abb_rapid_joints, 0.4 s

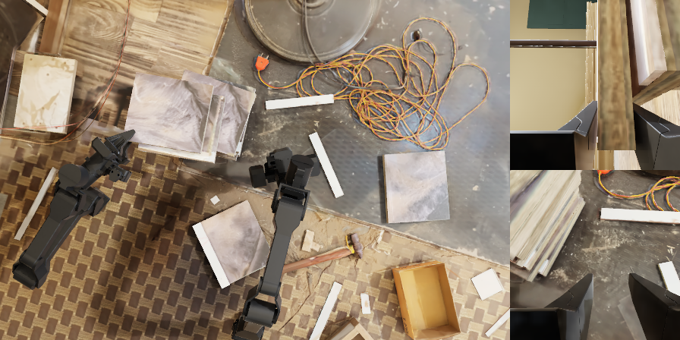R joints 23 114 101 -42 -16 -22, 453 -60 178, 40 48 -78, 77 -64 0, 28. L joints 8 13 12 0 16 90, 247 290 234, 99 -15 -2, -2 -1 -100, 17. Camera 320 -73 1537, 4 3 -100, 63 -78 0
T_ROB_R: MoveAbsJ [22.9,113.8,101.5,-42.4,-16.4,-22.0], vmax, fine, tool0;
T_ROB_R: g_MoveTo 28.2;
T_ROB_L: MoveAbsJ [7.5,13.4,12.5,-0.2,16.2,89.7], vmax, fine, tool0;
T_ROB_L: g_MoveTo 17.4;

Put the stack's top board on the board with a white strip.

T_ROB_R: MoveAbsJ [9.5,116.3,93.4,-40.0,-19.5,-36.0], vmax, fine, tool0;
T_ROB_R: g_MoveTo 41.5;
T_ROB_L: MoveAbsJ [7.0,14.6,15.6,-0.6,15.7,89.7], vmax, fine, tool0;
T_ROB_L: g_MoveTo 0.0;
